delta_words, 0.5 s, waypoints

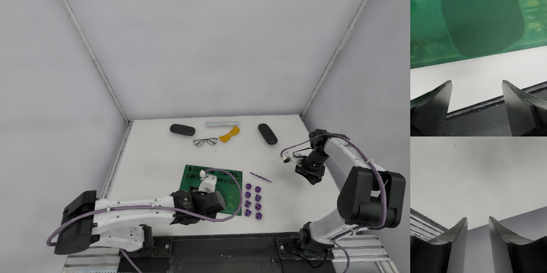R 450 725 359, 1 100 0, 49 0 87, 30. L -23 735 241, 19 82 54, 95 -2 -31, 69. Camera 825, -2 76 65, 100 3 0

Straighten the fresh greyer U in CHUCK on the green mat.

R right 0 tipaway 0 close 1 L left 11 down 9 near 1 tipaway 1 tipleft 2 open 1
